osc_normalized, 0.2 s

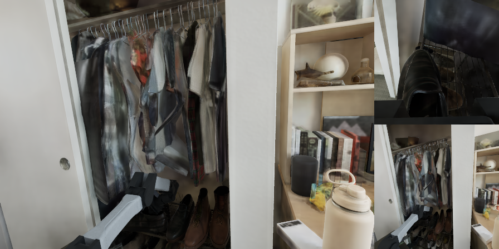R 491 305 -159, -19 86 -47, 90 35 27, 28. Camera -111 -440 492, 79 59 -18, 59 -80 -6

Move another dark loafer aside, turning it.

[0.028, 0.020, 0.063, 0.016, -0.034, -0.002, 0.28]
